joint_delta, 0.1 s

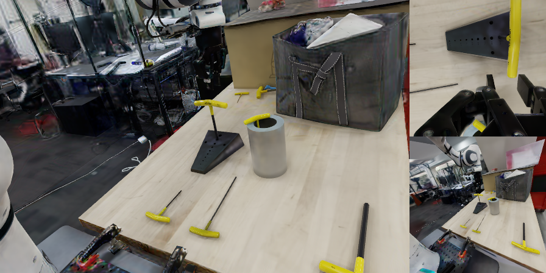R joints 11 21 -15 -104 14 124 85, 641 -8 257, 1 11 -99, 99 -13 0, 34. Camera -35 -409 505, 72 51 -47, 47 -86 -20

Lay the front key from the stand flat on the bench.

R495548508558518487501499
